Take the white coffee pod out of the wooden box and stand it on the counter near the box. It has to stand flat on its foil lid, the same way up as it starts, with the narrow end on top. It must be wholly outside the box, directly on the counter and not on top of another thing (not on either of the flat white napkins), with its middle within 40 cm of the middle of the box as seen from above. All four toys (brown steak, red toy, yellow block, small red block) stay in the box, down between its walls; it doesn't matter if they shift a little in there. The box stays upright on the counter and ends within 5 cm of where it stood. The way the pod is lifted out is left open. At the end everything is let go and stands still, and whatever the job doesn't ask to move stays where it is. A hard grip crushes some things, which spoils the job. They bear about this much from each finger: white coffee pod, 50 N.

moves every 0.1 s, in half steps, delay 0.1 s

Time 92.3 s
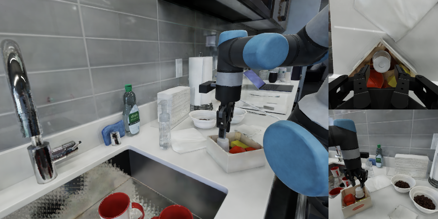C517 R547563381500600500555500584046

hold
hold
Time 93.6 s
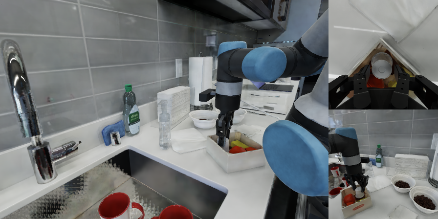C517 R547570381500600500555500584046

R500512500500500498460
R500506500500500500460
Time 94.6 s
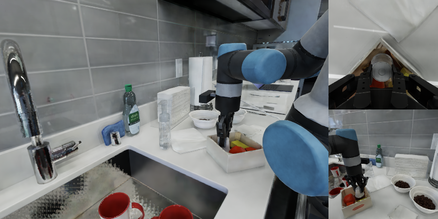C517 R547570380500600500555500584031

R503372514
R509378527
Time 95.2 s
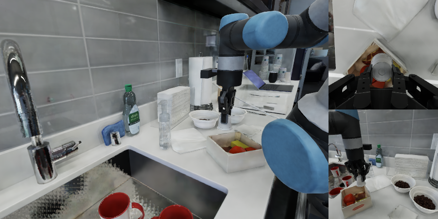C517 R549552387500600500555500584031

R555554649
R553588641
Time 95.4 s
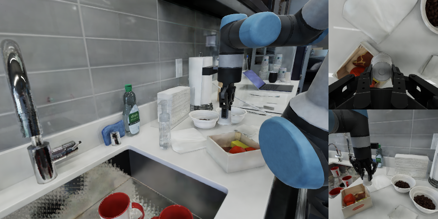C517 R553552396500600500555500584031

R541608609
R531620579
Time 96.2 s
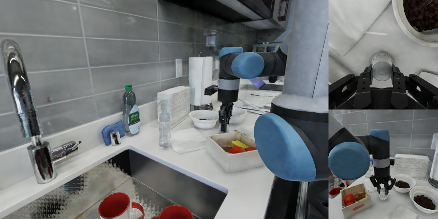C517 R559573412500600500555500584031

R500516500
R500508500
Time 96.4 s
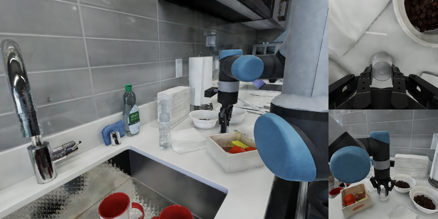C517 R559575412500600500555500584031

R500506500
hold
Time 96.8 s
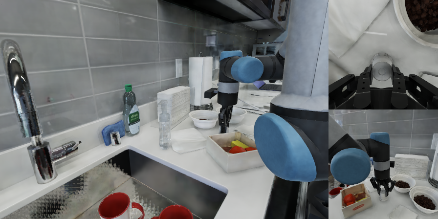C517 R559576412500600500555500584031

hold
R500500500500500500521
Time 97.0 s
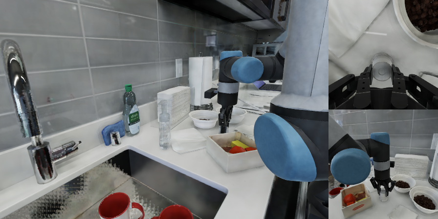C517 R559576413500600500555500584031

R500500500500500500521
R500494498500500500521
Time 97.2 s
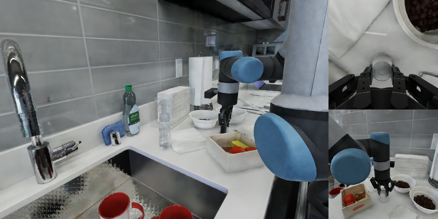C517 R559576413500600500555500584031

R500490498500500500521
R500464498500500500540
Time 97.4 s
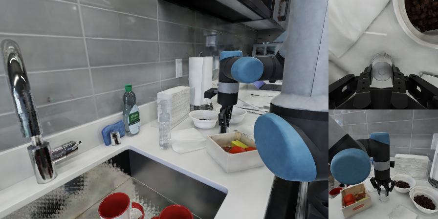C517 R559576413500600500555500584038

R500438500500500500540
R500404500500500500533
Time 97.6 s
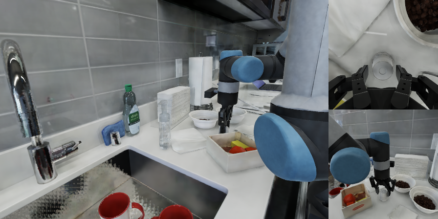C517 R559575412500600500555500584052

R500376502500500500533
R500370502500500500525
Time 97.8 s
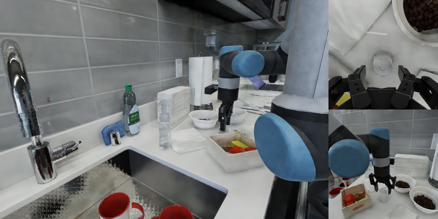C517 R559570412500600500555500584067

R500372502500500500511
R500396502
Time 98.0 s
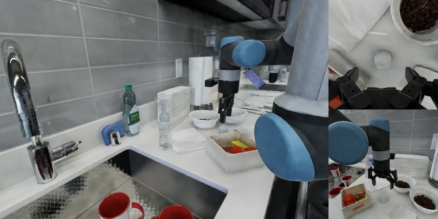C517 R559562412500600499555501584085

R500420500
R500448500
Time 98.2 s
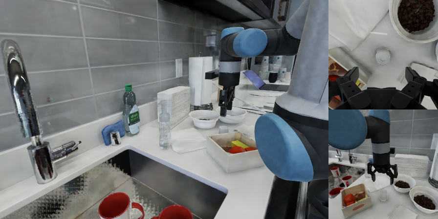C517 R559556412500600499555501584085

R500466500
R500480502
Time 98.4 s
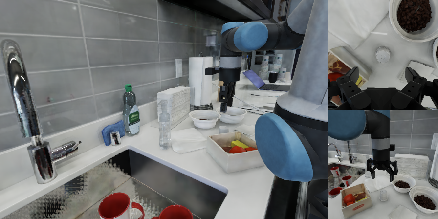C517 R559553412500600499555501584085

R500486502
R500490502
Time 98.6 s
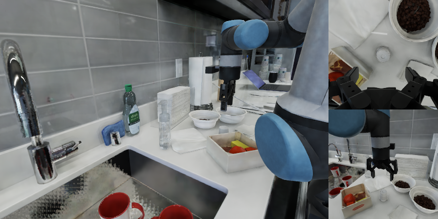C517 R559552412500600499555501584085

R499492502
R499494502
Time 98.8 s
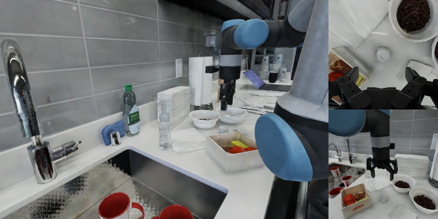C517 R559551412500600499555501584085

R499496502
hold
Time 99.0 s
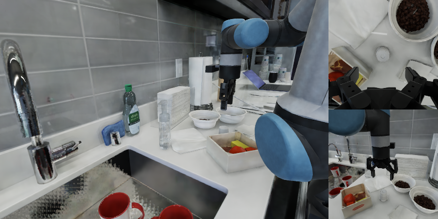C517 R559551412500600499555501584085

hold
hold
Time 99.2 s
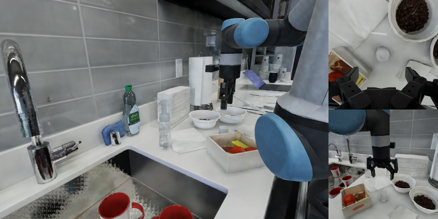C517 R559551413500600500555500584085

hold
hold
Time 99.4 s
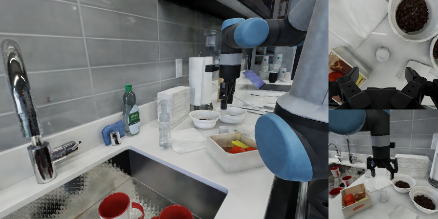C517 R559551413500600500555500584085

hold
hold
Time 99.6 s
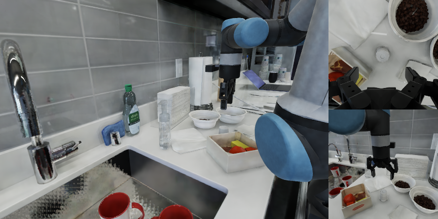C517 R559551413500600500555500584085

hold
hold
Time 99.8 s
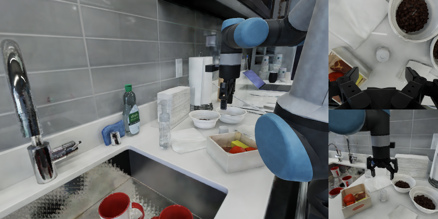C517 R559551413500600500555500584085

hold
hold
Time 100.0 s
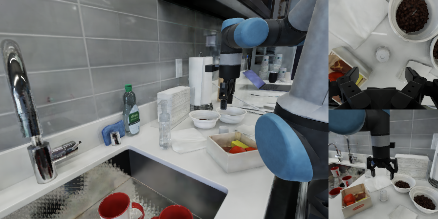C517 R559551413500600500555500584085

hold
hold
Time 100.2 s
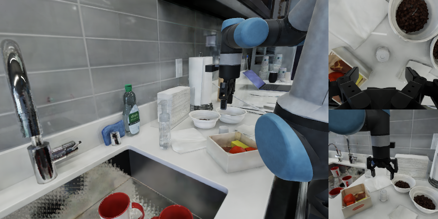C517 R559550413500600500555500584085

done
